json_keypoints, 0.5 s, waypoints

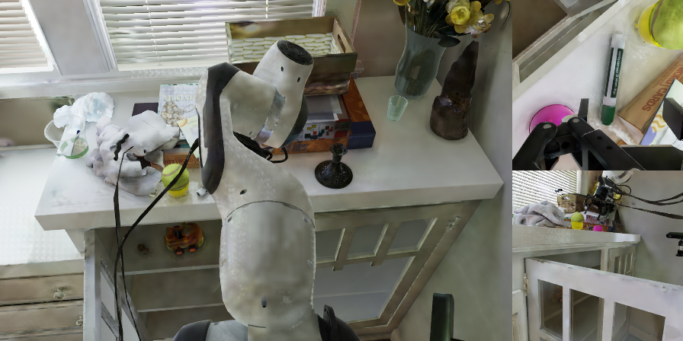R 719 -146 79, 24 34 -91, 71 58 40, 73. Camera 93 -17 757, 63 -21 -74, -31 -95 0
{"arm": {"points": [690.8, -186.7, 188.2, 686.7, -172.9, 60.4, 752.1, -119.0, 97.6]}}

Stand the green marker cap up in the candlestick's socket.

{"arm": {"points": [683.9, -189.5, 176.1, 676.0, -164.7, 50.2, 747.7, -120.7, 88.3]}}
